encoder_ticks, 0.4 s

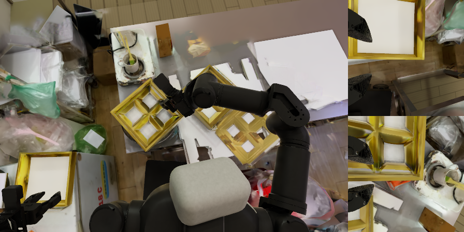R joints 87 -167 -87 -92 -128 47 -51, 453 119 211, 37 29 -88, 72 -68 9, 39. L joints 91 12 83 -132 46 46 -46, 4 584 205, 37 2 -93, 8 -100 1, 61. Camera 155 69 1102, 23 1 -97, 5 -100 0
3038,151,1061,996,596,2582,1465,39,3086,2180,2990,544,2572,2577,1522,61

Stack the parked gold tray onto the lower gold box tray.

3026,213,1035,952,570,2600,1488,40,3086,2180,2990,544,2572,2577,1522,61
